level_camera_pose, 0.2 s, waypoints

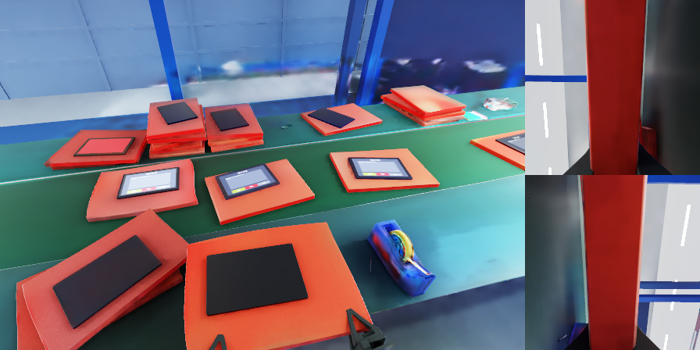R 205 646 280, -33 -2 94, -1 -100 -2, 17. L -98 647 225, 4 0 100, -1 100 0, 16. Base. Camera 750, -1 62 79, 100 1 0
R551661320467498594499400498017 L476662306504500600499600500016 B500500500

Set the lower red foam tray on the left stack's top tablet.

R543662324462498593499400497000 L468662306499500600499600500000
